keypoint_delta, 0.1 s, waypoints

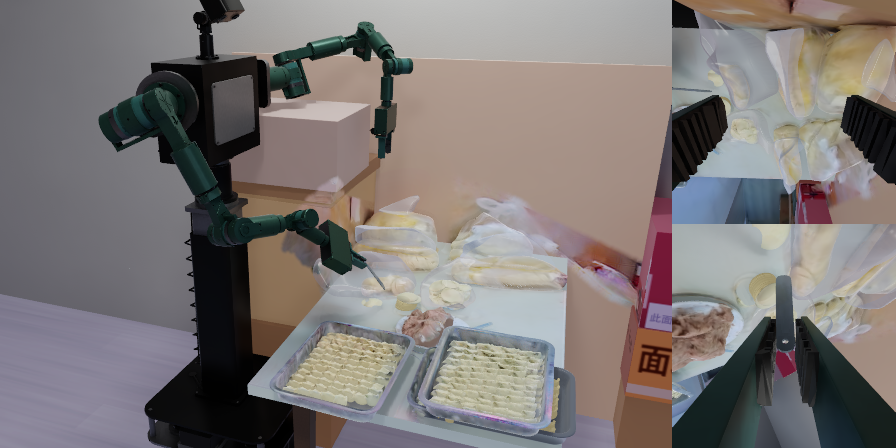R 81 782 1788, 70 60 40, -9 -48 87, 13. L 174 514 2163, -1 100 -1, 31 1 95, 80. Camera 967, 0 34 94, 100 0 0

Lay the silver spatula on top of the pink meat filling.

R504493490501494508509502482 L500500500500499499500499499
